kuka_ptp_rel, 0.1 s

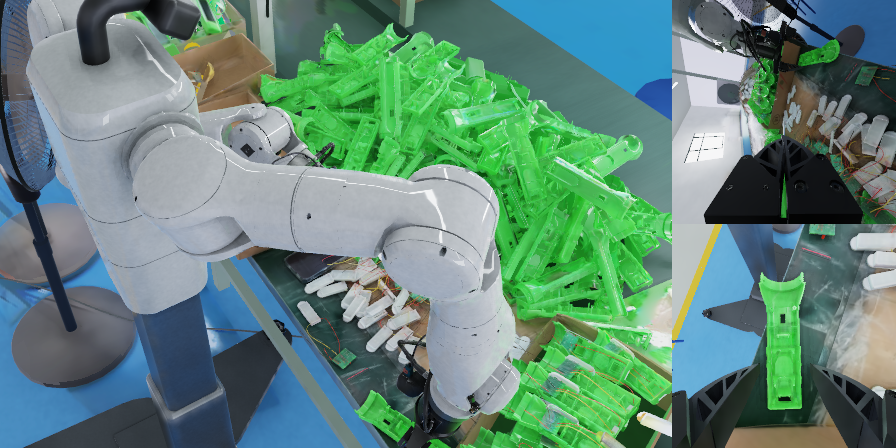R joints 22 -38 -98 -95 22 -19 13, 237 -389 34, -8 25 -97, 94 33 0, 59. L joints 97 -74 -60 -119 63 -25 -48, 319 -107 191, 33 -82 -47, -35 35 -87, 0. Camera -205 -829 1141, 37 59 -71, 85 -53 0

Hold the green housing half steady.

R: PTP_REL {A1 -0.51, A2 -0.01, A3 0.29, A4 0.20, A5 -0.01, A6 0.07, A7 -0.19}
R: GRIP(60.4)
L: GRIP(0.0)
